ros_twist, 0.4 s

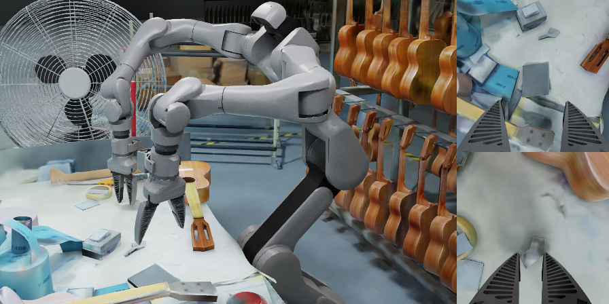R 459 -237 35, 0 0 -100, -62 79 0, 44. L 464 311 188, 6 -16 -98, -94 -34 0, 118. Base. Camera 732 1522 853, -33 -88 -34, -94 35 0

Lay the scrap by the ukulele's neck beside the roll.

right_twist: {linear: {x: 0.019, y: -0.075, z: -0.006}, angular: {x: 0.00, y: 0.02, z: 0.26}}
right_gripper: {position: 0.043}
left_twist: {linear: {x: 0.000, y: 0.000, z: 0.000}, angular: {x: 0.00, y: 0.00, z: 0.00}}
left_gripper: {position: 0.118}
cmd_vel: {linear: {x: 0.000, y: 0.000}, angular: {z: 0.000}}
